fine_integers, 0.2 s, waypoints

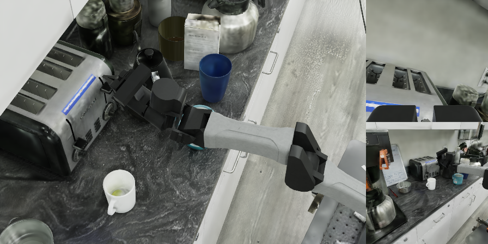R 741 92 183, 98 -12 14, -16 -94 31, 0. Camera 194 686 1072, 30 -52 -80, -86 -51 1
74111,9236,18323,18565,1908,21016,0

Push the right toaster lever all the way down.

74035,9401,18226,18589,1920,21029,0
